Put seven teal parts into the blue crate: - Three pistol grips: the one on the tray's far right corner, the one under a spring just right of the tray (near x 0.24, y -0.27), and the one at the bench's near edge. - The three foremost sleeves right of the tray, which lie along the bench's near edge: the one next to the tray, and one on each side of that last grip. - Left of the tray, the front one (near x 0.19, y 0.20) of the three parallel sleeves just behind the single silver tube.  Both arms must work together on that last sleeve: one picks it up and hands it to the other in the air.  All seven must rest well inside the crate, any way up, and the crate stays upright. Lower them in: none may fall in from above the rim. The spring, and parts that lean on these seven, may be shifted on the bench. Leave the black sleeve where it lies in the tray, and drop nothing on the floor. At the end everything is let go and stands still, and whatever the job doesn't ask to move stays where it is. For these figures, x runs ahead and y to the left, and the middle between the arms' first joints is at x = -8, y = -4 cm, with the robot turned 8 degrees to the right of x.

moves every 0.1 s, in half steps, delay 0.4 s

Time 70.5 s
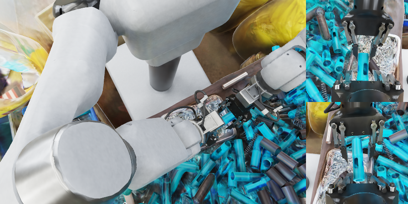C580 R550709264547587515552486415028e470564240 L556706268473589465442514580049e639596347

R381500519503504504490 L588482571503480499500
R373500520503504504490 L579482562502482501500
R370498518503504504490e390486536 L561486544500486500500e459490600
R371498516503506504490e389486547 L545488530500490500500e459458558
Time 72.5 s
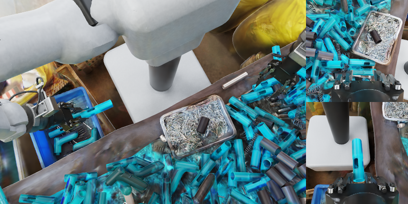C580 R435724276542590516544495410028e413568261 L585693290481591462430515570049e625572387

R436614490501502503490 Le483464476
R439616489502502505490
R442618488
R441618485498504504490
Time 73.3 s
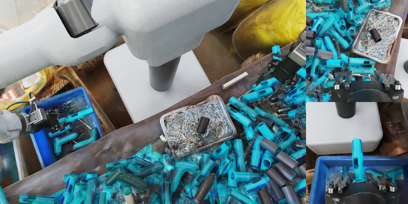C580 R409771275539591516540499408028e389613268 L584694290481591462429514569049e622565383

R485602486e513614553
R488584488e521598545
R486562487
R491548491
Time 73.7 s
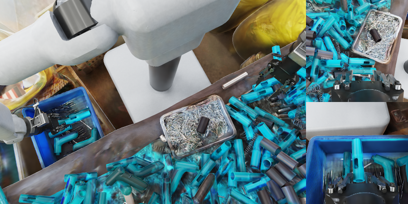C580 R402795275538591517539501408028e387638278 L584694291481591462429514569049e621564381

R494526490497500501515
R494510495498500499515
R495502496500500500513
hold
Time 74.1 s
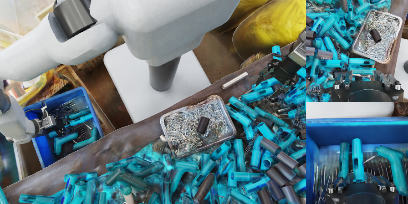C580 R402810274538591516539500408028e390654285 L584694290481591462429514569049e621564381

hold
hold
hold
R501484498
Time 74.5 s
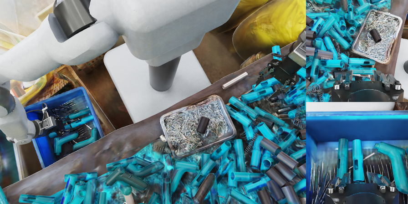C580 R401811273538591516539500408041e392657285 L584694290481591462429514569049e621564381

R500466500
R494440499499500502500
R495424497498500504500
R486408496495498511500
R478398494491498518500
R476394495492498523500
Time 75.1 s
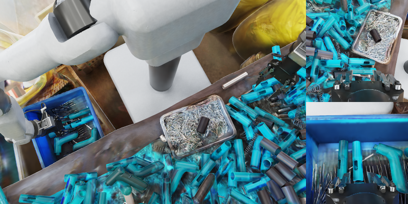C580 R400805273537592515538500408041e389648283 L584694290481591462429514569049e621564381

R474396499492498525500
R477406502494498522500
R480418504495500520500
R487442505496500514500
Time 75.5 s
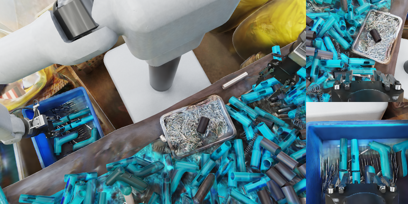C580 R393785269523597508538499408041e387624273 L584694290481591462429514569049e621564381

R494460504498498508500
R494480504
R497492501e510494487
Re507500490
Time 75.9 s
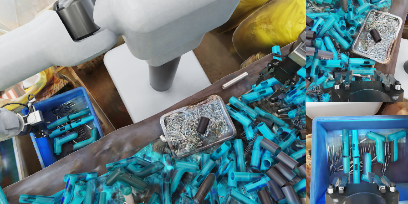C580 R388768267509600503539499408041e392605263 L584694290481591462429514569049e621564381

hold
hold
hold
hold
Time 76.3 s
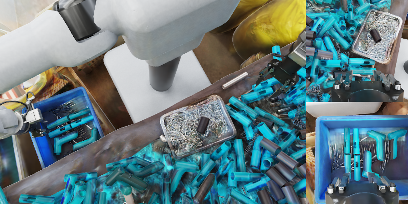C580 R387766268507600503539500408041e395601261 L584694290481591462429514569049e621564381

hold
hold
hold
hold
